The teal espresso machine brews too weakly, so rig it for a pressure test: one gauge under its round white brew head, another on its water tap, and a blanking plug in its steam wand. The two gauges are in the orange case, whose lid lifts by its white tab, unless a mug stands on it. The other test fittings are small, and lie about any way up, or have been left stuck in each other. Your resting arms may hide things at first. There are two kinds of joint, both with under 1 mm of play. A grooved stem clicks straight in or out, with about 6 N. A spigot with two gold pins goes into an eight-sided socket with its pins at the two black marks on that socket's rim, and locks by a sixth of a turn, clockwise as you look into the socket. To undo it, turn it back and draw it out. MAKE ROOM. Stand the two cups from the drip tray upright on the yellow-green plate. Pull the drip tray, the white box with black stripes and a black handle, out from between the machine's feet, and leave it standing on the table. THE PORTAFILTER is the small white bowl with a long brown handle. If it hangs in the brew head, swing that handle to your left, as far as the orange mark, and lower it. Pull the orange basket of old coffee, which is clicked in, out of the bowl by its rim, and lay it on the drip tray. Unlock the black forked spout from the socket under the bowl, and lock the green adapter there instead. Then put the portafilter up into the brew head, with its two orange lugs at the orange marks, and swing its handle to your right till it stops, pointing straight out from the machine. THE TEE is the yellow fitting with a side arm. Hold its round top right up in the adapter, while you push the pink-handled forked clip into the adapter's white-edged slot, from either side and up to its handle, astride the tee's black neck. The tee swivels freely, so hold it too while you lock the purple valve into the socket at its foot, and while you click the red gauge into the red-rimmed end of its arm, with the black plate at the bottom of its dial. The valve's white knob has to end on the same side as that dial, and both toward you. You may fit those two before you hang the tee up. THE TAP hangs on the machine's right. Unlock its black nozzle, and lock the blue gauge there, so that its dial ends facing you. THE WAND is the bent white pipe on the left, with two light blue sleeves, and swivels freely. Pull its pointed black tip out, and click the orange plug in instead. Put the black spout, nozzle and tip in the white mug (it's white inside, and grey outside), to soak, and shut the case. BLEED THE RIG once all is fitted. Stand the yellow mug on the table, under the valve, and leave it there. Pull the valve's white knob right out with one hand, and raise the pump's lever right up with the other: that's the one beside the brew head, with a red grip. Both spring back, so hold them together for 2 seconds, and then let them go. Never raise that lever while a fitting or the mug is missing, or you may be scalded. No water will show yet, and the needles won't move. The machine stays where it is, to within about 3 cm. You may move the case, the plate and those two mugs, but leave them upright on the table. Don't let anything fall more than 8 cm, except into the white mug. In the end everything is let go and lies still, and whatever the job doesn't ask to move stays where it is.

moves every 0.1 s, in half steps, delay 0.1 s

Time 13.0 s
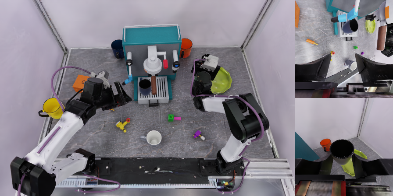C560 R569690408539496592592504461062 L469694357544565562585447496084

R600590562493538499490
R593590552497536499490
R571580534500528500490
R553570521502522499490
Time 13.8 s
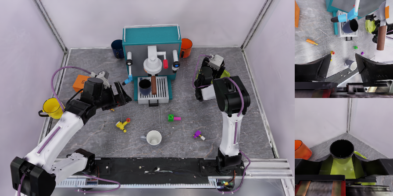C560 R590713424562500579579501438062 L469694357544565562585447496084

R511544495496504497490
R511530495
R509516496
R509512496
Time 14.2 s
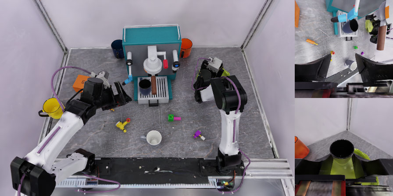C560 R591718424562500579579501438062 L469694357544565562585447496084

R509514496
R509516496497504499490
R509516496495504498490
R509514496495504498490
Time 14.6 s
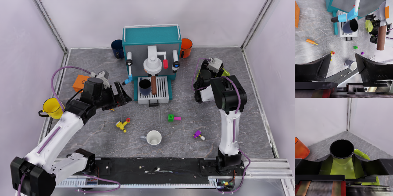C560 R591718424562499578578502438062 L469694357544565562585447496084

R505508497
R502504499
hold
R499504498
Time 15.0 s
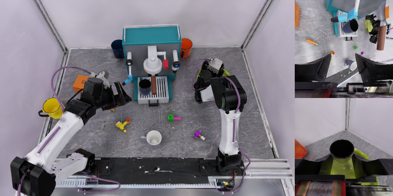C560 R592719423564500577577501436062 L469694357544565562585447496084

R499504498
R497504499
R499504498
R499504498
R497504499
R497504499
R499504498
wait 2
R499508498
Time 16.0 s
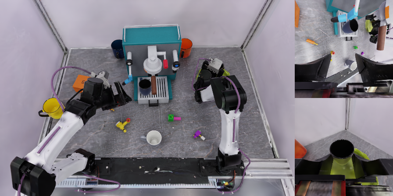C560 R592720423564500577577500436062 L469694357544565562585447496084

R500514500
R500512500
R500516500
R498512501
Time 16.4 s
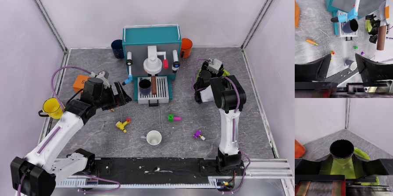C560 R592721423564501577577499436062 L469694357544565562585447496084

R498506501
R498510501
R498516501
R501516502
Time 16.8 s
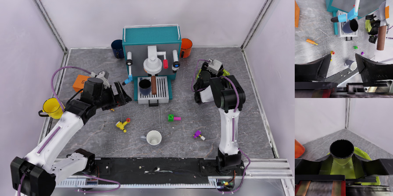C560 R592722423564501577577499436062 L469694357544565562585447496084

R501516502
R500500500
R500500500500500500490
hold
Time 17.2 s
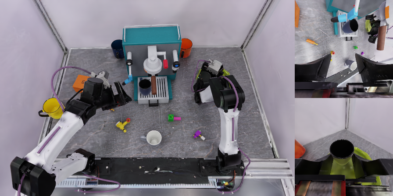C560 R592722423564499577577501436062 L469694357544565562585447496084

hold
R500500500500500500520
R500500500500500500520
R500500500500500500519
hold
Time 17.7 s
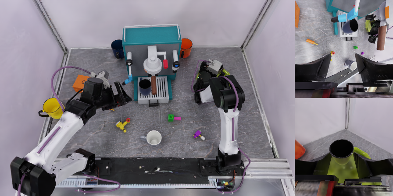C560 R592722423564499577577501436078 L469694357544565562585447496084

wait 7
R488496481500502500500 L487482502506496499500
R476490461503504501500 L475466504510490497500
R462486443 L456436506520484495500
R449476434503502501500 L443412511530478492500
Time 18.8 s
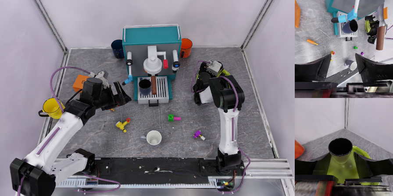C560 R592723422565500576576500435080 L468694357544565563585447496084

R441456427504496503500 L441404512531478491500
R441444422506492504500 L449406514530480492500
R436444404503488505500 L463422512523486493500
R428450393501484506500 L474436511518490496500
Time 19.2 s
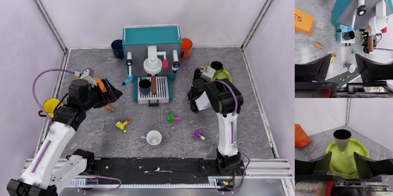C560 R581722409561502579579496439080 L459682358538553576583444498084

R421458383496482504500 L486454507512494496500
R419464382493480504500 L492462506510496497500
R419472386487478502500 L496468504508498498500
R419480388482476500500 L496472504508498498500
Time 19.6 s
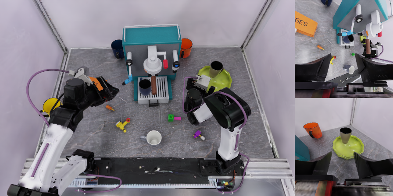C560 R567714393551503586586497449080 L457679359535550579582443499084

R418478394481474498500 L497470504508498498500
R415478397480472496500 L497470504508498498500
R413478403481472498500 L497472504506498499500
R414482409483472497500 L498480501
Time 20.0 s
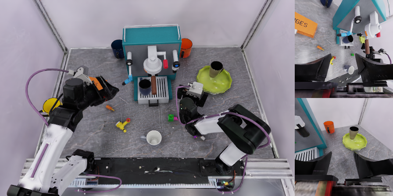C560 R553705380536506593593499464080 L457678359535549580582443499084

R419492424486480498500 L498492501
R420494439491486500500
R420508453494496501500 L499504498
R424520460498502501500 L500504500
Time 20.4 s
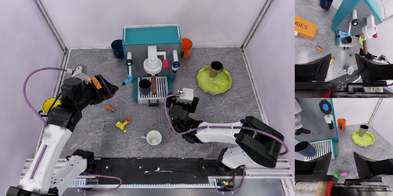C560 R536700368519511597598500480080 L457675359536547581582442498084

R428542471498508496500
R436554479499512494500
R442552487499514494500
R445542489502514495500
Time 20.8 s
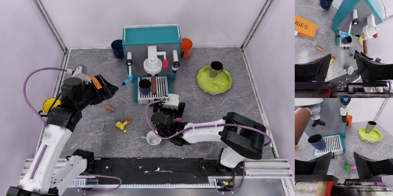C560 R521703363517512598599501483080 L456675359535547581582442498084

R446534496502514495500
R446532500501512493500
R438524511501510493500
R436518519501508493500
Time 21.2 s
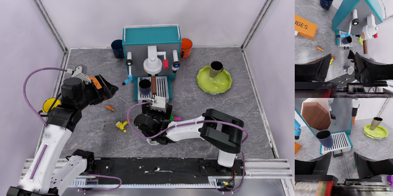C560 R507709364520512597598502480080 L456675359535547581582442498084

R446510522503506492500
R459506521503504492500
R478504518503504492500
R483500520502504495500
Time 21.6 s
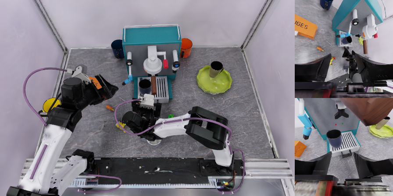C560 R497710367520512597598502479080 L456675359535547581582442498084

R486496521
R489498523500500496500
R493504526
R493508526499498494500
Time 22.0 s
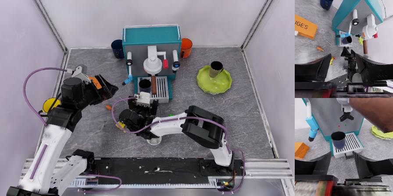C560 R493709369520511597598503479080 L456675359535547581582443498084

R488512526497496495500
R485510528497494495500
R483508529496492497500
R483508529496492497500
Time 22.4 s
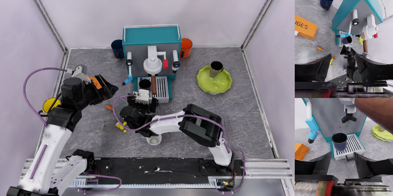C560 R492709373520511597598502480080 L456675359535547581582443498084

R487512527496492497500
R490514525496494497500
R494514519498496496500
R495512512
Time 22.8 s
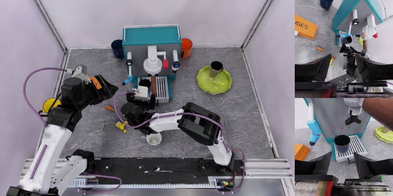C560 R491709377517512598598502482080 L456675359535547581582443498084

R495510507
R496508504
R496508504
R497510504
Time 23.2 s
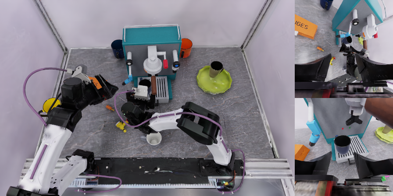C560 R491709378517511598598501483080 L456675359535547581582443498084

R497508504
R499508503
hold
hold
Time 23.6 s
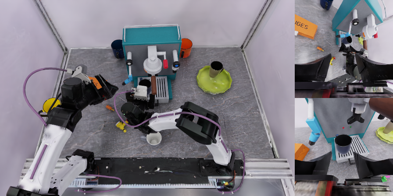C560 R490711378516512598599500484080 L456675359535547581582443498084

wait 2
R501502515
R501506529501498502500
R504510538
R506512539500498500500
R504508536
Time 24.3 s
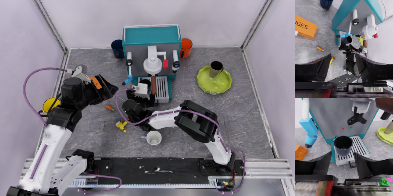C560 R491712382517512598599500483080 L456675359535547581582443498084

R501502533
R502500530
R504500530
R500500518
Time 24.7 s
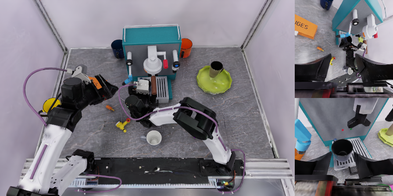C560 R492714388517512598599499483080 L456675359535547581582443498084

R498498510
R494496501
R493496499
R495496498
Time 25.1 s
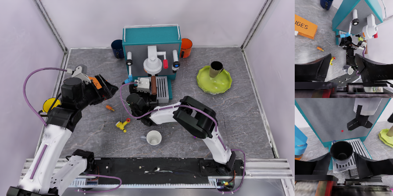C560 R493714390516512598599499484080 L456675359535547581582443498084

R495496498
R495498498
R497498499
hold
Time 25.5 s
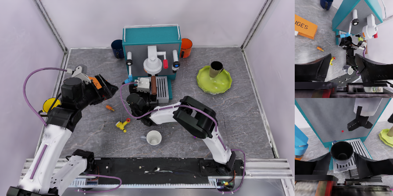C560 R493714390516512598599500484080 L456675359535547581582443498084

hold
hold
R499500498499502498460
R500500500499502498460
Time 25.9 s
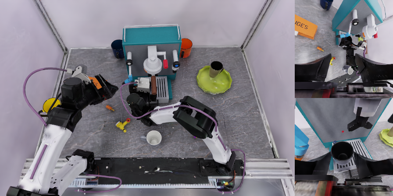C560 R493713390516512598599501484075 L456675359535547581582443498084

R500500500499502498460
R504502500499502498460
R504502498499502498460
R504502498499502498460
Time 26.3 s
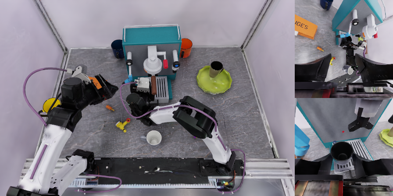C560 R492713390516512598599501484065 L456675359535547581582443498084

R504502498
R504502498
R504502500
R504502500
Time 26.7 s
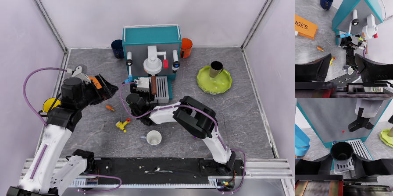C560 R492713390516512598599500484065 L456675359535547581582443498084

R504502498
R504502498
R504502498
R504502498
R504502498
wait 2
R502488499
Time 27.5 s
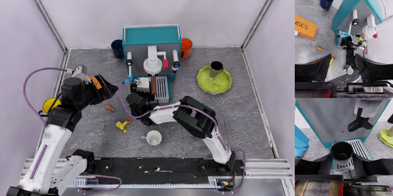C560 R493713390517512598599500483065 L456675359535547581582443498084

R502476499501500502490
R502474499
R502470499
R502472499
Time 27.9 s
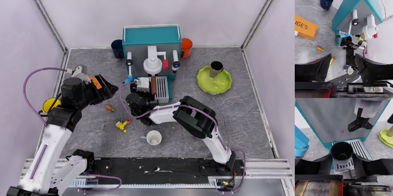C560 R493713390517512598599500483065 L456675359535547581582443498084

R502474499500500500490
R502474499
R502474499
R502474499
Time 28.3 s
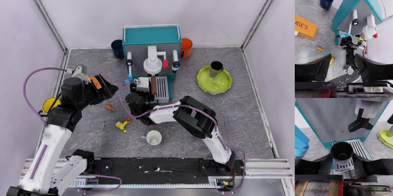C560 R492713390517513598598499483065 L456675359535547581582443498084

R502474499
R502476499
R500476500503500505490
R498478501504498507490
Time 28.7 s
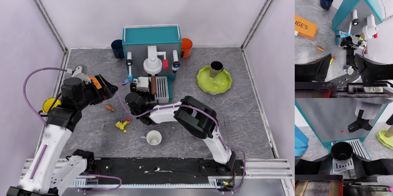C560 R493713390518514597598496483065 L456675359535547581582443498084

R496478502504500509490
R496482502504500509490
R496490502504500507490
R496498502
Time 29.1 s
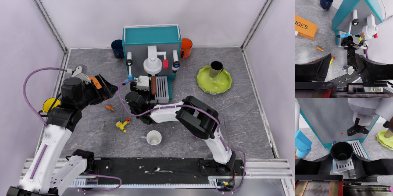C560 R493711390517513598598497483065 L456675359535547581582443498084

hold
hold
hold
hold
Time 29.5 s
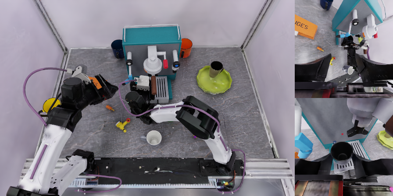C560 R493710390517512598598499483065 L456675359535547581582443498084

R500504500
R500506500
R500506500
R500506500
R500506500
R500506500
R502506499
R502506499
R500506500
R500504500
R500504500
R501506493499502498490
R500508487498506496490
R499508480498508496490
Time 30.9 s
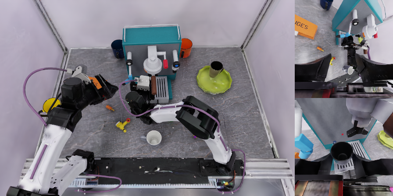C560 R493710390517512598598501482065 L456675359535547581582443498084

R496506475498508496490
R492504475498508496490
R491500478498508496490
R490498480500508496490
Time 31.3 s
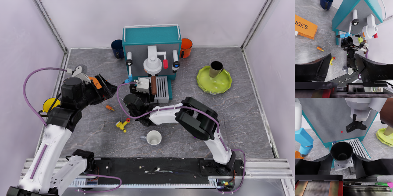C560 R493711387519513597598500480065 L456675359535547581582443498084

R491496482501508497490
R494496483501508497490
R496500482500508496490
R496498484500508496490
